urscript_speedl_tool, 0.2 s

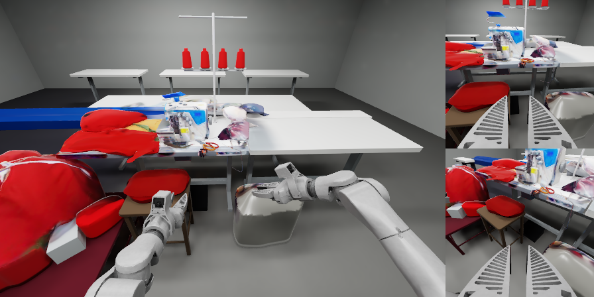R 153 563 544, -57 61 55, 70 0 72, 31. L -167 544 489, 4 38 93, 100 0 -4, 39. Base. Camera 651, 1 54 84, 100 -1 0

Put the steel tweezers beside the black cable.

speedl(in_tool([0.000, -0.002, 0.001, 0.01, 0.00, 0.00]), a=5) # right
rq_move(190) # right
speedl(in_tool([-0.001, 0.001, -0.002, 0.00, 0.00, 0.00]), a=5) # left
rq_move(173) # left
set_base([0.006, 0.000, 0.00])
